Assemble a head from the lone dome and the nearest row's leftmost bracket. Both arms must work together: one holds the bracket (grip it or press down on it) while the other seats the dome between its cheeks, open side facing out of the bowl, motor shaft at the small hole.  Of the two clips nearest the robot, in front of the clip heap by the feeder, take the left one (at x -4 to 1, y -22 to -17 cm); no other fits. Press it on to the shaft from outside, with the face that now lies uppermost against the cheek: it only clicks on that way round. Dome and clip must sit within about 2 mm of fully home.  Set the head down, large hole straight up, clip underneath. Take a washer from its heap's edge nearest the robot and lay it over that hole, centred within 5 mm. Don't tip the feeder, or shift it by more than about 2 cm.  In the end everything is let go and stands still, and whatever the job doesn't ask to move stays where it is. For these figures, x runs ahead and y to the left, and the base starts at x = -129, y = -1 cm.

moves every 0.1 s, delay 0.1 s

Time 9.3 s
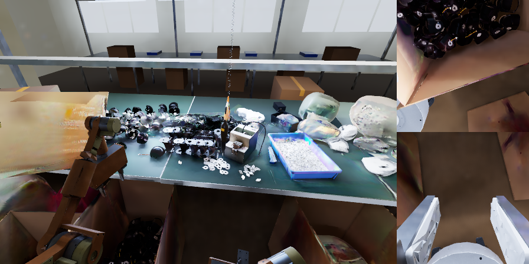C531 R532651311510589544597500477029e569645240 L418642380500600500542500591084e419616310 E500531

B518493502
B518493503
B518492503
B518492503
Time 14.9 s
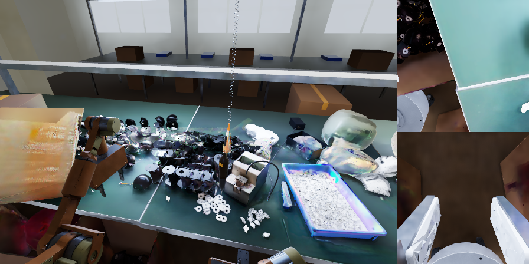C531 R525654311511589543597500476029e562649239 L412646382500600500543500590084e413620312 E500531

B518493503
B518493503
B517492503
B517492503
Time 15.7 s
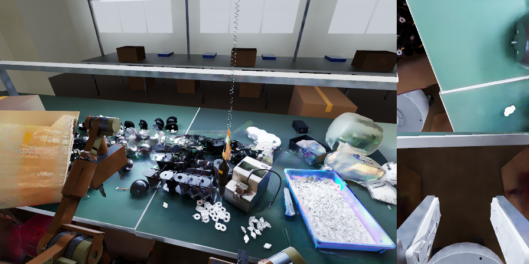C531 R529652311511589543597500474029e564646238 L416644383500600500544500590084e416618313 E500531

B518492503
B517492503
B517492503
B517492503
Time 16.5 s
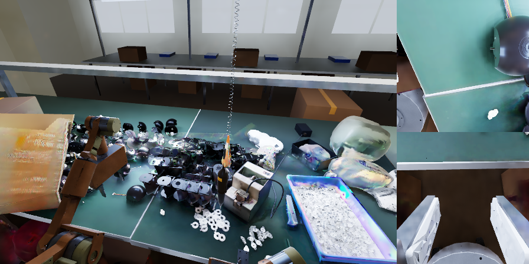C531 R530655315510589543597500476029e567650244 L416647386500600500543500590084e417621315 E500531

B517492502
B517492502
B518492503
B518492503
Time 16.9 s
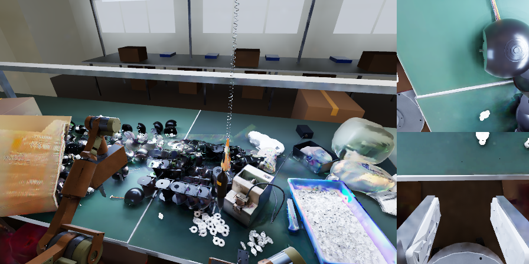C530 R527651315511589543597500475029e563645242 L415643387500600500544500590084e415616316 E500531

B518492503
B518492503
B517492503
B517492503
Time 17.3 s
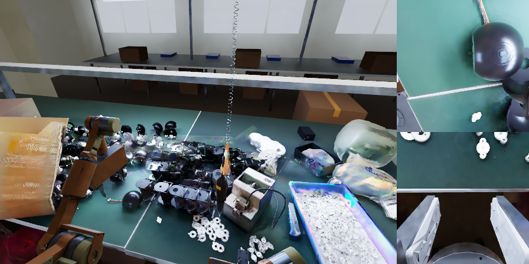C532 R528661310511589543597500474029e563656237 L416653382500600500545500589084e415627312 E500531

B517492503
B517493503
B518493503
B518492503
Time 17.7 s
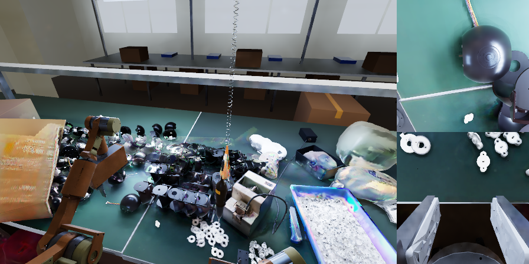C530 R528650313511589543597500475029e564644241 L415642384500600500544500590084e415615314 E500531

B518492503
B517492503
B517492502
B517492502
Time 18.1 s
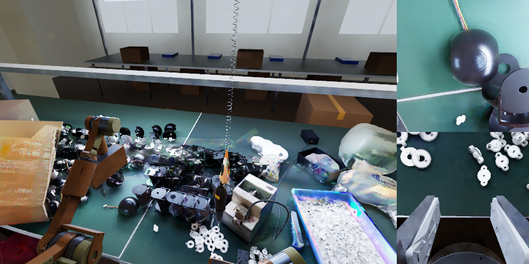C531 R531649311511589543597500475029e567643238 L418641382500600500544500590084e418614312 E500531

B513494502
B508496501
hold
hold
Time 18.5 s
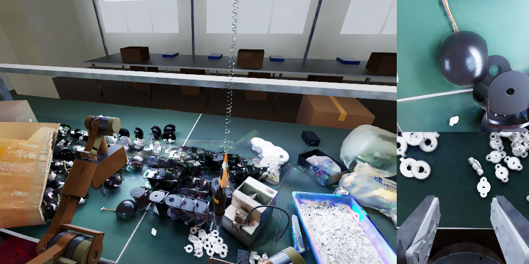C531 R526654312511589543597500474029e561649239 L414646385500600500545500589084e413620314 E500531

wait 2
R502505501498503501500 L501505499499500496500
R504510502496505501500 L501510499497499493500
R509521504493509502500e512503516 L501519498494499487500
R512530506490512504500e517505520 L502527497492499481500
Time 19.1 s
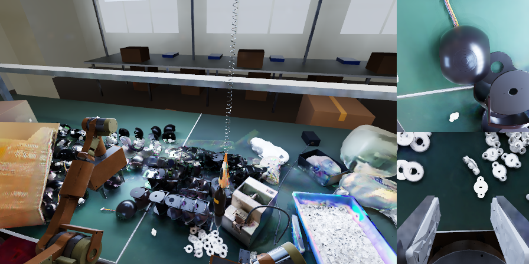C531 R528660312512592536594501466029e562649241 L414651384511599494544500590084e411620314 E500531

R514529508491512503500 L501527497492498481500
R512526506492511503500 L501525497493498483500
R508518503494507502500e514503514 L500517498495499489500
R505511502496505501500e518504519 L499509499497500494500
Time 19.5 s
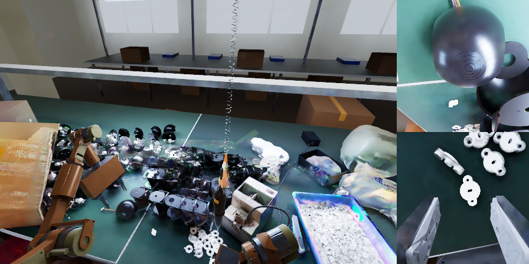C531 R533671315512597522587500451029e566650245 L414662382535592484542500591084e407620315 E500531

R503505503 L500504500499500497500
hold
hold
hold
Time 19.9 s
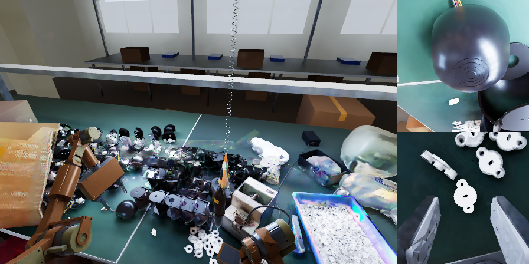C531 R534672316513597521586499449029e570651249 L415663382537591483542500591084e405620316 E500531

R500503499 L502503500
R501506499501499501500 L504507501499500500500
R501507499e517504508 L504508501
R501507499e518504513 L504507500
R502506502 L504508499
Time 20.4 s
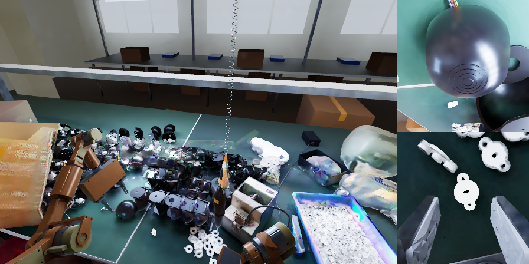C531 R534675315512597522586501450029e573652249 L416665383537591483542500591084e405621315 E500531

R501505501 L503509498
R501505501 L503509498
R500505501e512501511 L504508498
R500505501e514501514 L504508499
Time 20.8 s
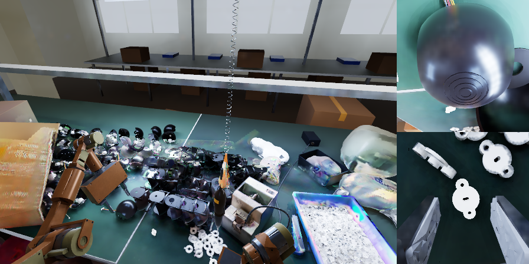C531 R534677315511597522587501450029e576652251 L418669382537591483542500591084e406622314 E500531

R502504502 L503508499
R501504501 L503509498
R500505501 L504509498
R500505501e509501507 L504508498
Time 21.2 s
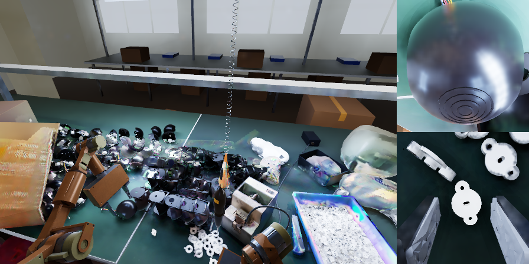C531 R534678316512597522587501450029e580653254 L419672382537591483542500591084e407623313 E500531

R501505500e510501509 L503508498
R501504501 L502505499
R500504501
R500500500
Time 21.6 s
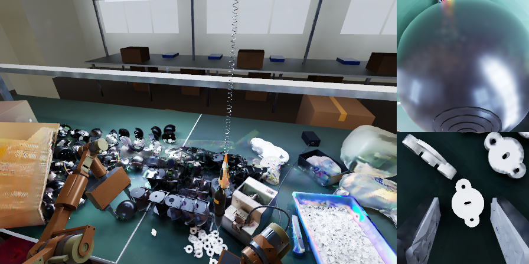C531 R534679316511597522587501451029e582653255 L420674381537591483542500591084e407624312 E500531

R500500500 L500500500
R501502500
R500500500
R500499499
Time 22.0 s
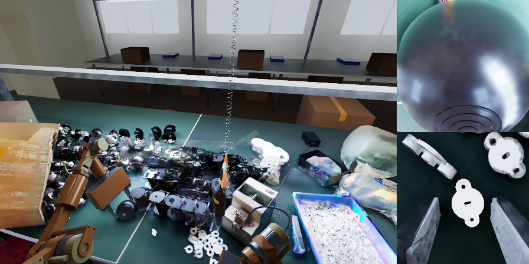C531 R534679316511597522587501450029e582653255 L420674381537591483542500591084e407624312 E500531

R500499499
hold
R500500500500500500495 L500501500500500500495
R500501500500500500495 L500501500500500500495
R500501499500500500492 L500501499500500500492
R500500499500500500492 L500501499500500500492
R500500500500500500492 L500501500500500500492
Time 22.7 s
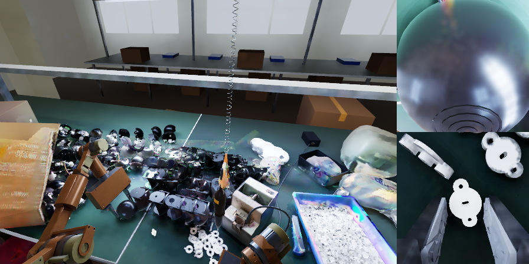C531 R534679315512597522587501450019e582653255 L420674381537591483542500591073e407624312 E500531

R500501500500500500492 L500501500500500500492
R500501500499500500493 L500501499500500500492
R500500500500500500495 L500501500500500500492
R500500500500500500495 L500501500500500500492
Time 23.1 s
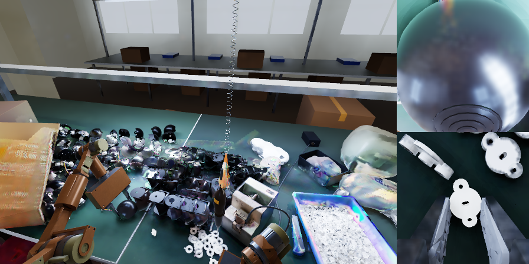C531 R534679316512597522587501450017e582653255 L420674381537591483542500591066e407624312 E500531

R501501499499500500506 L500501500500500500495
L500501500500500500495
L500501500500500500506
hold
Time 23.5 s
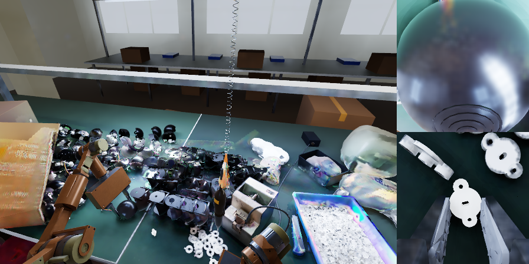C531 R534679315512597522587501450017e582653255 L420674381537591483542500591066e407624312 E500531

hold
hold
R500500499 L496496498
R501498497 L493491497
R501488492 L486482495
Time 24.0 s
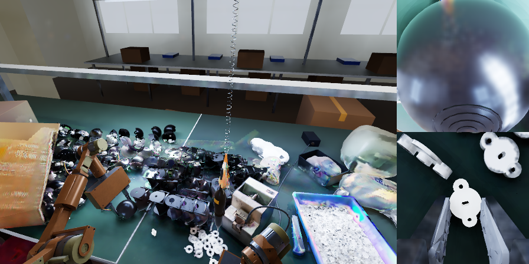C531 R534679315512597521587500450017e582652256 L419673381537591483542500591066e407624312 E500531

R500479489 L480474494
R483476494501492500500e491494517 L486473491503503494500
R467475501502485500500e485490525 L495474488506506489500
R454484511502478500500 L507478484511509483500
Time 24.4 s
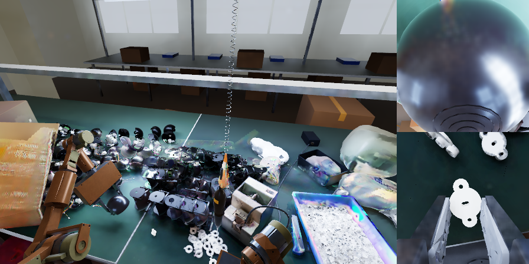C531 R528667313509597524592501461017e579648261 L413658376544589485546492589066e405623310 E500531

R445494519503473501500 L516482480514512477500
R442497521503471501500 L521484478515513474500
R442498521503471500500 L523485478516513473500
R443498520503472500500 L523485478516513473500
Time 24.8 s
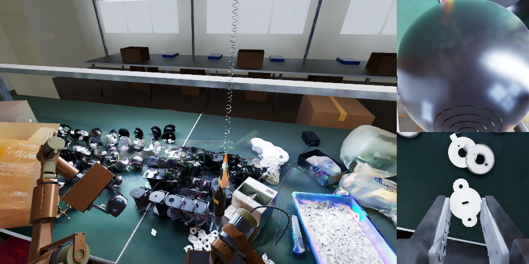C531 R503668322497596529600502503017e570644271 L422652368573568492552453572066e406631305 E500531

R443498520503472501500e476483515 L523484477516514473500
R442501520503472501500e475483511 L523483477516514473500
R442505519503473501500 L523483478516514473500
R444510519503473500500 L523483478517514473500
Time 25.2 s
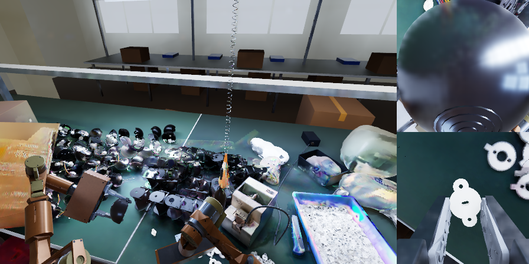C531 R478669331483594529589501546017e559637276 L431645358593535486538419545066e410636300 E500531

R445513518502473500500 L523483477516514473500
R460517510501482501500 L522483477516514473500e501507490
R475520504500491501500 L522483477516514473500e498508490
R489515503500496500500 L519486479514513476500
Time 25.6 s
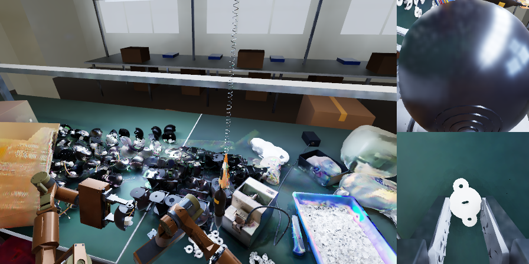C531 R461676338475593526572500569017e548632274 L441637347595500470505402517066e412637297 E500531

R498509500 L516488482512511479500
R500505499 L512491488508508486500
R500503499 L507495493505505492500e494504496
L503498497502502496500e491505495
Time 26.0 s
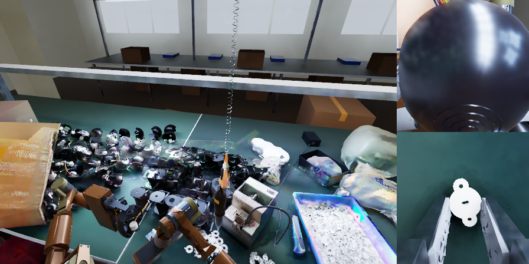C531 R461678338475593526572500570017e547631273 L447632342588483456483401504066e413638296 E500531

Re503500504 L500501498
Re503500504
hold
hold
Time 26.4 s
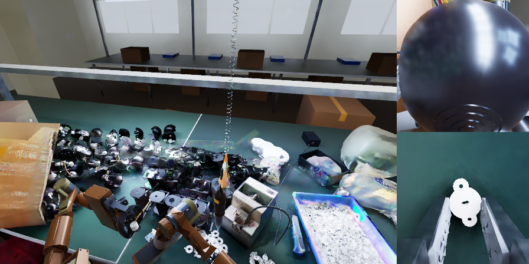C531 R460678337475593526572500570017e547631273 L447633341588483456483402505066e412638295 E500531

hold
hold
R500500500500500500514
R500500500500500500511
hold
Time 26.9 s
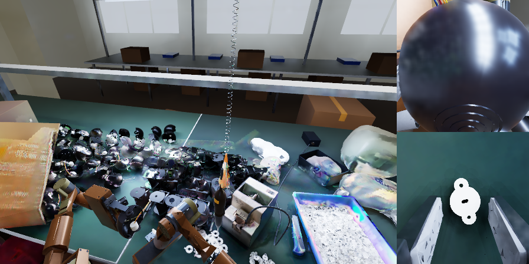C531 R460678337475593526572500570029e547631273 L447633341588483456483402505066e412638295 E500531

hold
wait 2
R501492499
R502484499
R501467497504499504500
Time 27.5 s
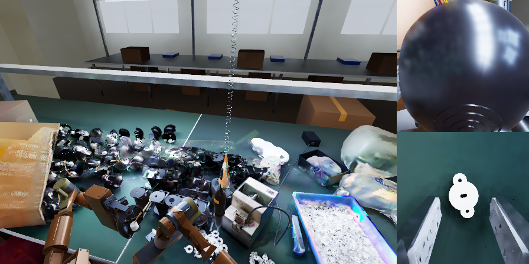C531 R461676337475593526572500570028e548632272 L447633341588483456483402505066e412638295 E500531

R501452493508498508500
R499447490516497515500
R496445489524495522500
R496446487526495524504e545534477
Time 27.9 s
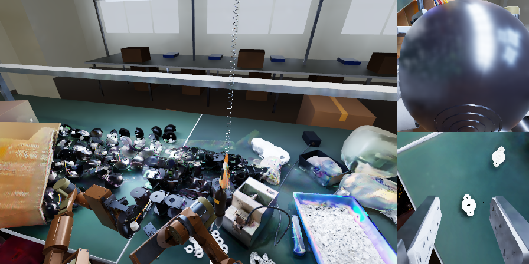C531 R459651334454576546568498573028e556639266 L447633341588483456483402505066e412638295 E500531

R497447487525495524500e548528484
R495460492520496519500
R492469497516497515500
R488487505510498508500
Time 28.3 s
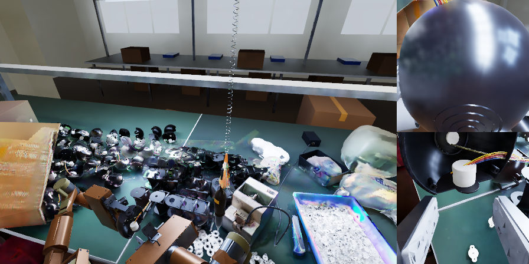C531 R456632330432541561565493576031e569648260 L447633341588483455483402505066e412638295 E500531

R487503511503500502500e501497512
R490505509e499496513
R494502506
R497501503
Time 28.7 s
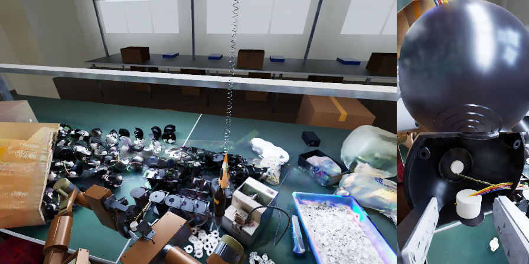C531 R452633333432538562565492576031e571648262 L447633341588483456483402505066e412638295 E500531

hold
hold
hold
R498501501
R497503503500501500500
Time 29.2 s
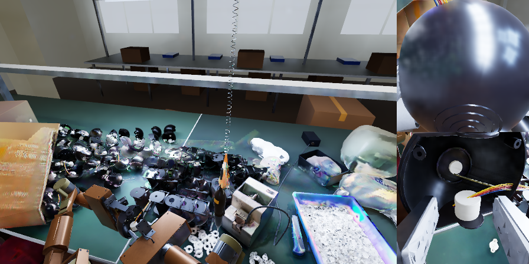C531 R452633334432538563565492576031e570648262 L447633341588483456483402505066e412638295 E500531

R495504506500503500500
R492506508500505500500
R491506508501505500500
R492505507501504500500
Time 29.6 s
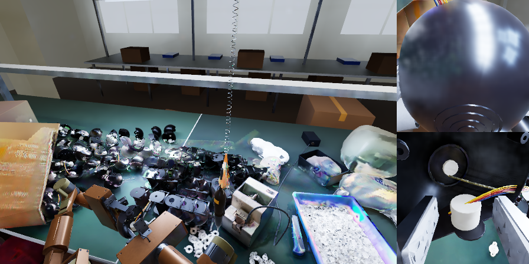C531 R449635337436537567570492571031e566647261 L447633341588483456483402505066e412638295 E500531

R494504505e495497505
R496502503500502500500e499497508
R499501502
hold
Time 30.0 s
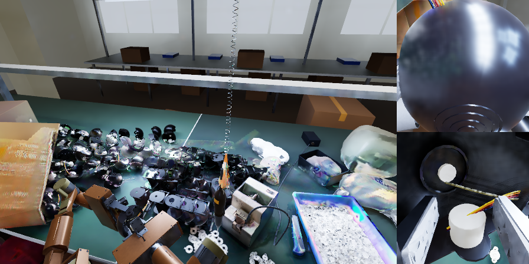C531 R447636339438537569572492569031e564646261 L447633341588483456483402505066e412638295 E500531

hold
hold
R500500500500500500468
R500500500500500500468
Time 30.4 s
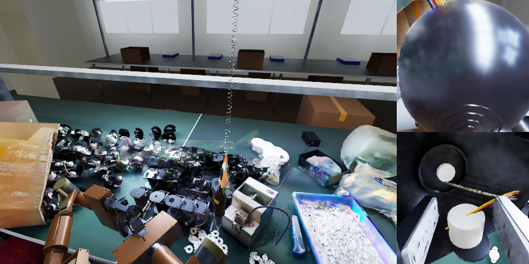C531 R447636339438537569572492569021e564646262 L447633341588483455483402505066e412638295 E500531

R500500500500500500480
R500500500500500500480
R500500500500500500480
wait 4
L500500500500500500519
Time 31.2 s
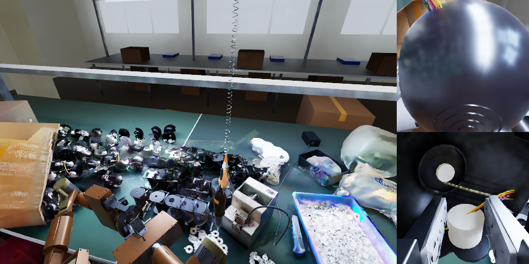C531 R447636339438537569572492569021e564646262 L447633341588483455483402505066e412638295 E500531

L500500500501500500519
hold
hold
hold
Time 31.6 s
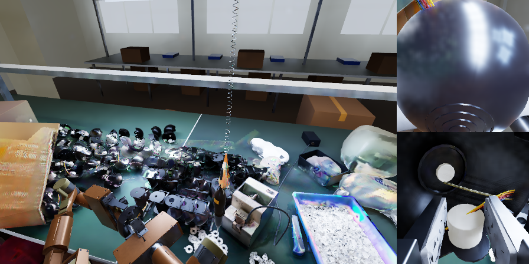C531 R448637339438538569572492569021e564646262 L447633341588483455483402505084e410638297 E500531

hold
L492502504
L484504508
R500501499501499499490 L473504515503502502500
R500501499502499498490 L465505520507503503500
R501499499516493486490 L476500522517508506500
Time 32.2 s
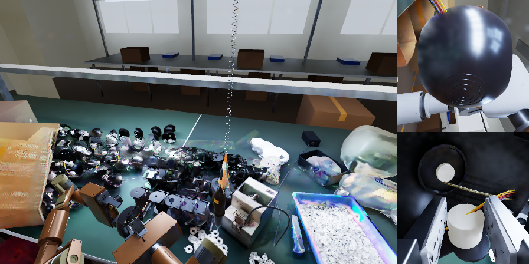C531 R447637339438538569571490569021e566645265 L436635347587487453484401499084e402632304 E500531

R501499498530486473490 L489496522525514510500
R502499499534485470490 L494493523528516511500
R503498500534486471490 L495493523529516511500
R503498500534486470490e513497516 L496493523529515511500
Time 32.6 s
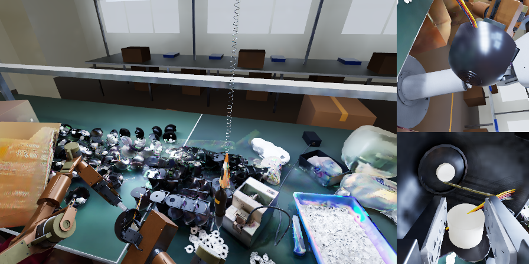C531 R448637337438531572538432563021e572643276 L433634356573522436493408460084e395616320 E500531

R503498500534486470490e511499509 L497494523529515511500
R502500498533487471490 L499499524530516511500
R502499498533488470490 L501502525531516511500
R503499499534489469490e508494513 L505507525531516512495
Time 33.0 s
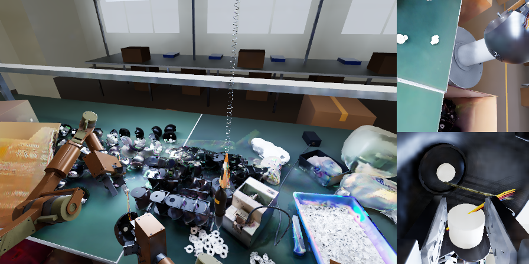C531 R449636336436524573487403521021e577641284 L432633367552562441491435424084e398605327 E500531

R503498499534490470490e506502500 L507512526531517512495
R502499497533491470490 L510517527532517512493
R502499498534492470490 L512520527532517512494
R502499499535492470490e506503498 L512519524528515511495
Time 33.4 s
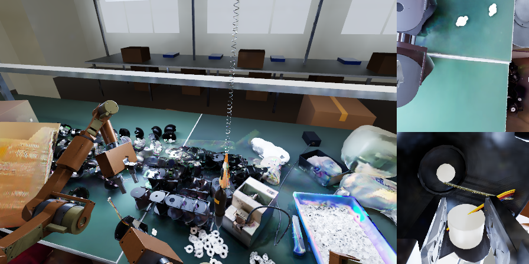C531 R450636336435517574444424468021e580639287 L436640379526592470476476406076e404606325 E500531

R503500498534492470490e507504496 L510517521525514510500
R503500498530494473490 L507513514517510507500
R502499499527494476490 L504508508510505504500
R501499499518496484490e505504495 L502503504505502501500e495505497
